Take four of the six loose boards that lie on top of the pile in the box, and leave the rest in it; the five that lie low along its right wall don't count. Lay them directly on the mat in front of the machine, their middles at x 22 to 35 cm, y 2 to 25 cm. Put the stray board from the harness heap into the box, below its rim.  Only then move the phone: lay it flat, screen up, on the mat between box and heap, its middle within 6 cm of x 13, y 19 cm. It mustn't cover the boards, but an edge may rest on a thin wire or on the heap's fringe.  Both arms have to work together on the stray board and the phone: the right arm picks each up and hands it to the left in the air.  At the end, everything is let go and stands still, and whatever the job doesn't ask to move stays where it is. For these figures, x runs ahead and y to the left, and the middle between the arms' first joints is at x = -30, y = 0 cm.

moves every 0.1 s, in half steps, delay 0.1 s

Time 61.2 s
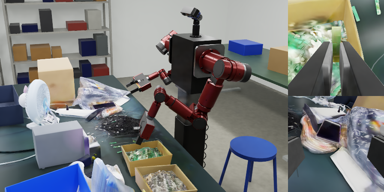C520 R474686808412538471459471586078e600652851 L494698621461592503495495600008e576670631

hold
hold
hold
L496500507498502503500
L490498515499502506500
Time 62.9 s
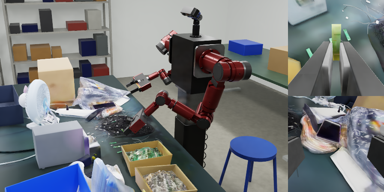C520 R474686808412538471459471586078e600652851 L475697649432572511514498599008e585675642

L478512552500506512500
L479516550500506512500
L481524542501506510500
L485534535501504507500
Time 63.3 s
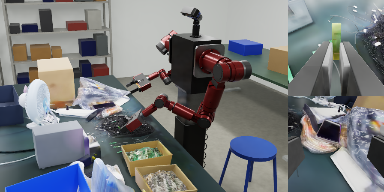C520 R474686808412538471459471586078e600652851 L470699660425565515519499598008e586675645

L488542525500502504500
L493550517501502503500
L496542507
L502534501
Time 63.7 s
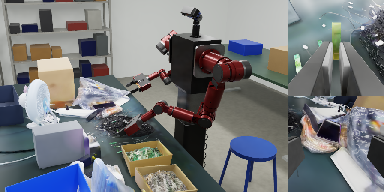C520 R474686808412538471459471586078e600652851 L467708665423562517521500598008e588676646

L502522501
L500518500
L500508500
hold
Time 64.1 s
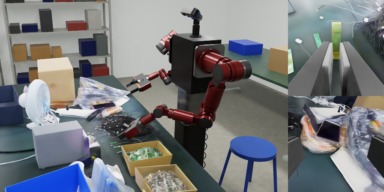C520 R474686808412538471459471586078e600652851 L467712665423562517521500598008e589676646

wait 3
R491500495496506495500 L500506500
R483498489491512491500 L500512500
R468492475484522484500 L500516500
R454492468477530476500e402576491 L500516500
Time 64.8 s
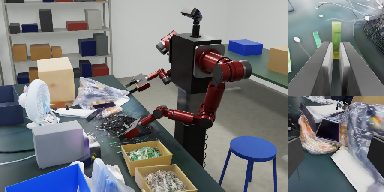C520 R471687807413543476464478591078e595657849 L467714665423562517521500598008e589676646

R445484455473534474500e376592460 L500508500
R440478455473534474500
R441476449468536475500
R444480448471538475500
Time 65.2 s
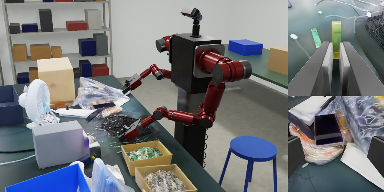C520 R461687801421560490489502599078e571673835 L467715665423562517521500598008e589676646

R455484445470538472500
R460484441469538474500
R471490438472538473500
R479492435472538473500
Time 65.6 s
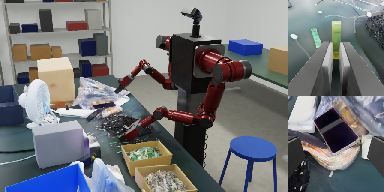C520 R453686790435576498523521595078e548676807 L467715665423562517521500598008e589676646

R488494431470538472500
R497496427471536470500
R503498424473536471500e443462446
R508500424473538471500e449464460
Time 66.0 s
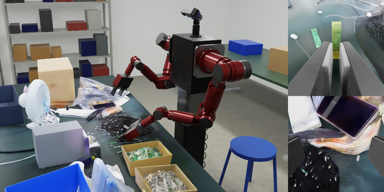C520 R453686776455589497556531577078e534668788 L467715665423562517521500598008e589676646

R508502429474538469500
R509502427472536468500
R509500430474534472500
R510502432476534473500e469476485
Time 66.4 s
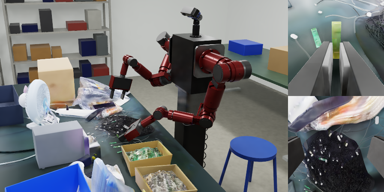C520 R455688760475596488582527550078e525661780 L467715665423562517521500598008e589676646

R508500452481524480500e474490502
R501500478490514490500
R501500487496506495500
R500500496
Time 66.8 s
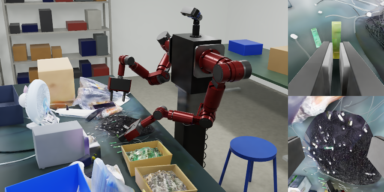C520 R457688751485597480592521533078e521658778 L467715665423562517521500598008e589676646

hold
hold
R500504496499510497460 L500500500499500502514
R500510488500520496460 L500500500499500502514
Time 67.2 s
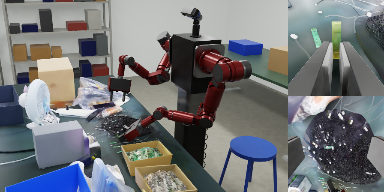C520 R457688751485597480593521531069e521657777 L467715665423562517521500598013e589676646

R499518477499536493460
R500524470500550491475e498498499
R502528467501554489490e495498502 L500482500
R498532471501556489500 L500466500
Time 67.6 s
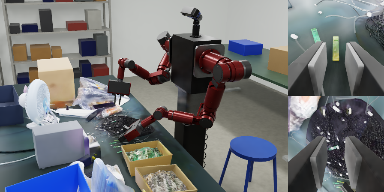C520 R456692745485598485599515500020e522656776 L467715665423562517521500598022e589676646

R499530465500558488500 L500432500500502500500
R500528463500558488500 L502404501500504500500
R500528463500556488500e477484496 L507402504499520502500
R500528463500558488500e471484502 L517408507497532501500
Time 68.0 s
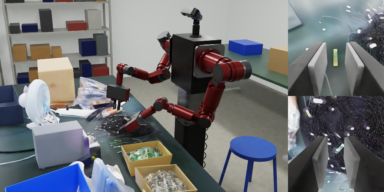C520 R456699738489599491589506455019e520653773 L468700666425563520525500597022e586675644

R494528474501556489500 L524422502497544501500
R498526471501552489500 L528436507497554501500
R499516477502536492500 L529448518495556502500
R500510484500524496500 L530452537496558500500
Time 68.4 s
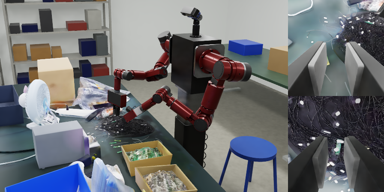C520 R456706731494600495564500423018e515649772 L475685669438564545559500581021e577671628

R499504493499512497500 L525462562494554499500
Re488504514 L522470588496552500500
Re489506517 L518480599498544499500
R496502507 L514486599498536499500
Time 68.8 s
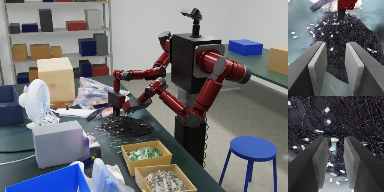C520 R456706729496600495558498418018e513647772 L481678685462566565587500550021e566662621

L510490572498526499500
L504494546500518500500
L501496523499508502500
Re494504510 L499498506
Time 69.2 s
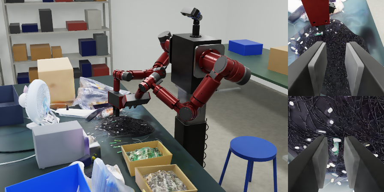C520 R456706730496600495558499418018e512648773 L484677699475567570594500534021e558657626

Re495504509
R496500503
hold
hold
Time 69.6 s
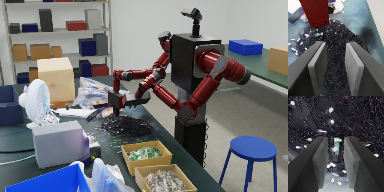C520 R456706730495600495558499418018e511648774 L483677700475567570594500534021e558657626

hold
hold
hold
R500510500
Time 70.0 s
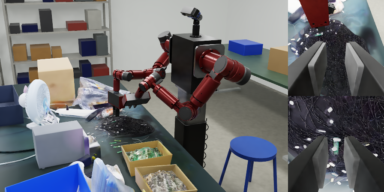C520 R456706730496600495558499418018e511648774 L483677700475567570594500534021e558657627

R498522499
R498532499
R498538499
R498530499
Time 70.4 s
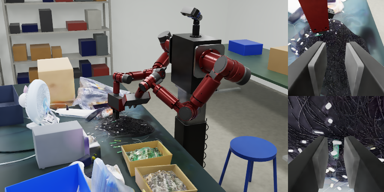C520 R455712729495600495558499418018e511648774 L483677700475567570594500534021e558657627

R500520500
R500514500e493504512
R500512500e492504514
R497508505
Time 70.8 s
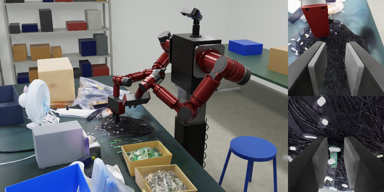C520 R455716729496600495558498418018e510648776 L483677700475567570594500534021e558657627

R499504502
R499502502
hold
hold
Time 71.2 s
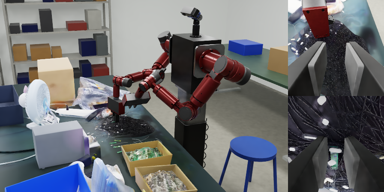C520 R455716729495600495558498418018e510649776 L483677700475567570594500534021e558657627

R501500503499500502488
R501500503499500502488
hold
hold
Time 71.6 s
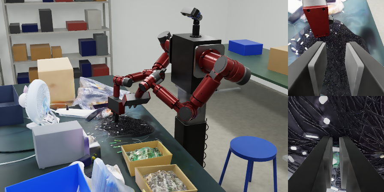C520 R455716729494600494558499418007e510649776 L483677700475567570594500534021e558657627

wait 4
R500496500
R502492501
R500484500
R500478500
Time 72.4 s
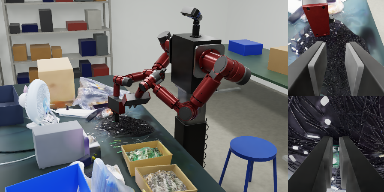C520 R455715729495600495558499418007e510649776 L483677700475567570594500534021e558657627

R501486498
hold
hold
hold
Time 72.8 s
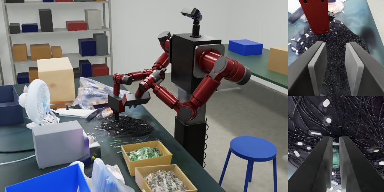C520 R455713729495600495558499418007e510649776 L483677700475567570594500534021e558657627

R500494500500494500500
R500488500497490501500
R498478499494484503500
R501472498492478502500
R505468496489474503500
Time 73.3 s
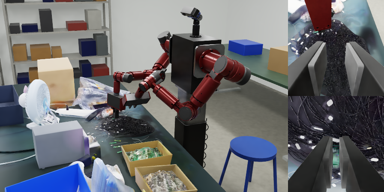C520 R455709729494599491566497425007e511650777 L483677700475567570594500534021e558657627

R506466494488472505500e496518523
R507472495489474503500e494514524
R502476501491476504500
R504482497494484503500
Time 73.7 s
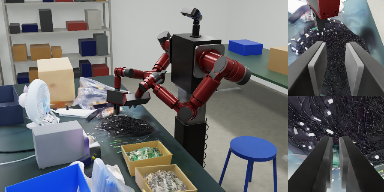C520 R457702728495598481581493441007e511653781 L483677700475567570594501534021e558657627

R503488499496490503500
R501494498497494501500
hold
hold
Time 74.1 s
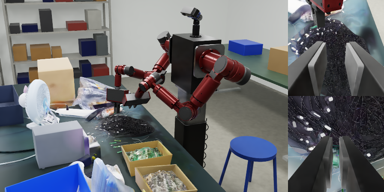C520 R457700727495597478585493447007e511654781 L483677700475567570594501534021e558657627

hold
R504498497497494501500
R508494493496490500500
R518492487492482502500
R524488481488472505500
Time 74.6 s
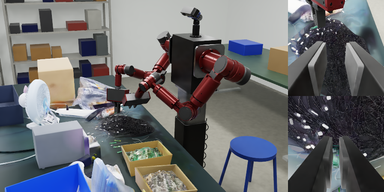C520 R459699726496597475588492453007e511655782 L483677700475567570594501534021e558657627

R531486478489468503500
R531484476488466505500e498510515
R531484476485466506500e496510519
R529486482488466505500
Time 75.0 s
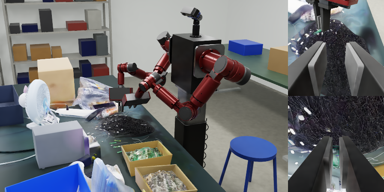C520 R465695721500594465597491478007e513657784 L483677700475567570594501534021e558657627

R531484478486464504500
R531484476486464504500
R531484476486466504500
R531482476485466506500
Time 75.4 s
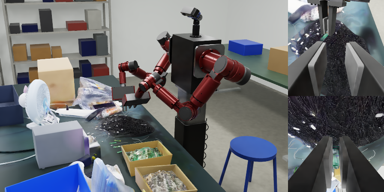C520 R472692716508590456600494506007e513658785 L483677700475567570594501534021e558657627

R528484479488468505500
R527486481489472503500e488498509
R519490486492480502500e487498511
R508496493496486503500
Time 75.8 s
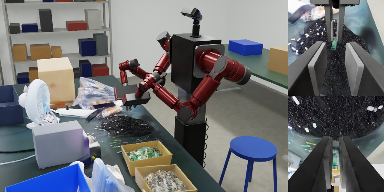C520 R479688711516585451596498529007e512658786 L483677700475567570594501534021e558657627

R505496496497492501500
hold
hold
hold
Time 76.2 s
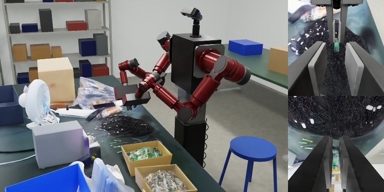C520 R480688710518585450594500534007e511657786 L483677700475567570594501534021e558657627

L498508508
L496518516
L493526526
L491532532
L495524525
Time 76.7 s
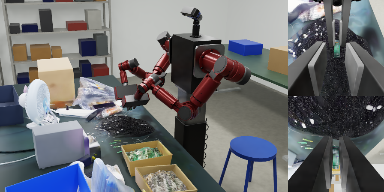C520 R480688710518585450594500534007e511657786 L482681704475567570594501534021e558657629

L497516517
L498508508
hold
hold
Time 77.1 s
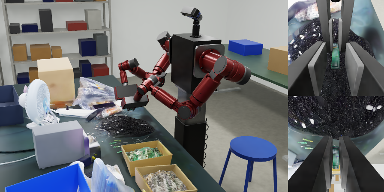C520 R480688710518585450594500534007e511657786 L481684707475567570594501534021e558657632

hold
L500500500500500500485
L500500500500500500485
hold
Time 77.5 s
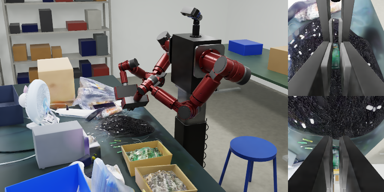C520 R480688710518585450594500534007e511657786 L481684707475567570594501534008e558657632

hold
hold
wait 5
R500500500500500500511
R500500500500500500511
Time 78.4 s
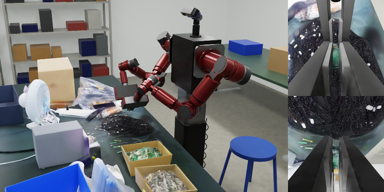C520 R480688710518585450594500534011e511657786 L481684707475567570594501534007e558657632

hold
hold
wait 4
R494492515 L504498489
R488482530 L508496477
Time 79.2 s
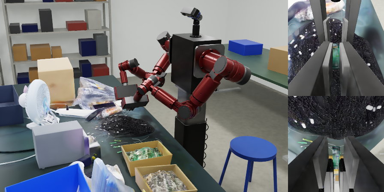C520 R479687711518585450594500534018e510657787 L481684706475567570594501534007e558657631

R466476557503502506500 L511496456
R447474578508502511500 L514496437500498500500
R428482584512502516500 L512500420500492500500
R415490583514504519500 L510504412500490500500
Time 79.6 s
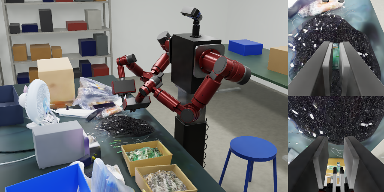C520 R471683724513588454594503534018e506657792 L484683696474567569594501535007e562660625

R414494585517504519500 L508508411500490500500
R415494588519504520500 L508508408502490501500
R413492587518504521500 L508506408502490501500
R414492585518504521500 L508508408500488500500
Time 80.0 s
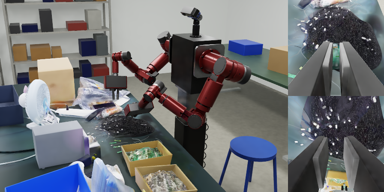C520 R453681743499594465594513532018e497654800 L486683676469566568591501541007e569663615

R416494586517504519500 L508506411500488500500
R416494586517504519500 L508506411500490500500
R413506582517504519500e482490529 L508508408500490500500
R412518579515502518500e487494527 L508506408500490500500
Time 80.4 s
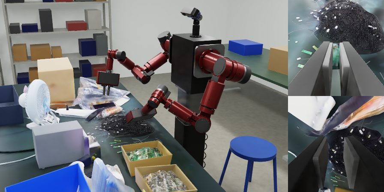C520 R434680761483596478592523532018e491651808 L488684657463565566587500549007e576664606

R416538568511502513500 L508506411500490500500
R418556562510502510500 L507506410500488500500
R426566550510502508500 L508506408500488500500
R432572540507502504500 L509506409500490500500
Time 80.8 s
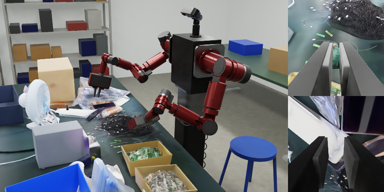C520 R415690775473595486589530533018e488650813 L489685638458565563583500555007e582663598

R452556528 L509506409500490500500
R471534518503502502500 L507504410500488500500
R486516508 L508506411500486500500
R499504502 L508510411500484500500
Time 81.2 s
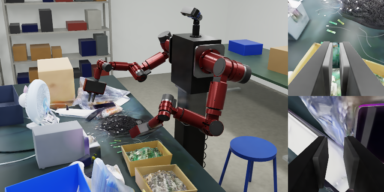C520 R406700780471595489589531533018e487648814 L491686619452565560578500562007e587662592

L506520428501478498500
L506526444500474500500
L508536465500470500500
L506544481501464498500
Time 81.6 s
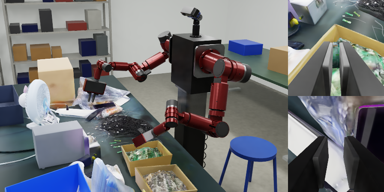C520 R406700780471595489589531533018e487648814 L492691604442564550566501575007e593664592

L507544492503470499500
L506540497502478501500
L504538500501488498500
L503538502501496498500
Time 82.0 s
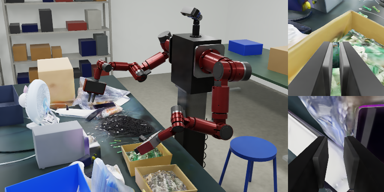C520 R406700780471595489589531533018e487648814 L493699601433564538549500587007e600670600

L500528500
L502518501
L502508501
hold
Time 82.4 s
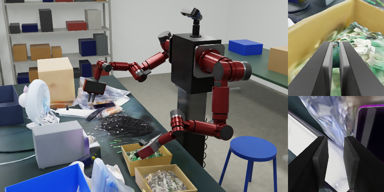C520 R406700780471595489589531533018e487648814 L493704601433564537548500588007e601672602

hold
hold
R501514503500500500482 L500500500500500500514
R499526506500500500482 L500500500500500500514
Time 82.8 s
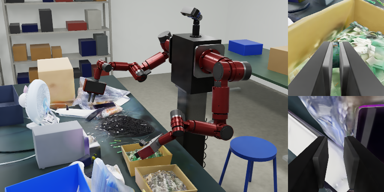C520 R406701780471595489589531533010e487648814 L493705601433564537548500588012e601672602

R500538509
R500548509
R502540505 L510490494
R503526504 L519480490
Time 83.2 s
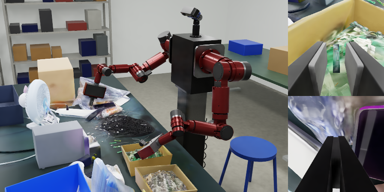C520 R405708781471595489589531533000e488650814 L494704601433564537548500587021e601671601

R502518501 L520462488500516500500
R500516500 L519448490500530500500
R500510500 L512438486497536501500
L510432490497542501500
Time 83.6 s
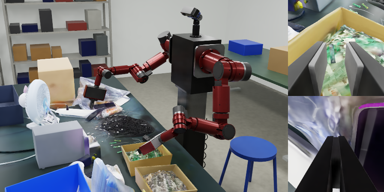C520 R405712782471595489589531533000e489650814 L498696600440564548562499578021e600666593

L506446490499532502500
L501464489499520502500
L500482496500508500500
L497494496
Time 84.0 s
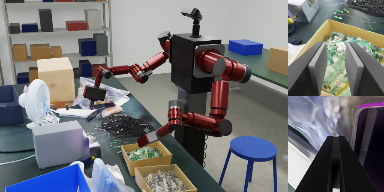C520 R405713782471595489589531533000e489650814 L500686599452564559577500563021e593657584

hold
hold
R506500501
R511500504
R518500508
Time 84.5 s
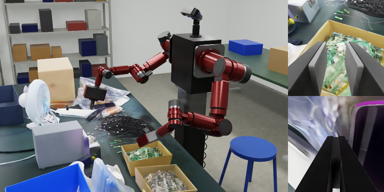C520 R406712782471595489589531534000e489651815 L500686599452564559577499564021e593657584

R524500511
R529502514
R535502515
R538504514
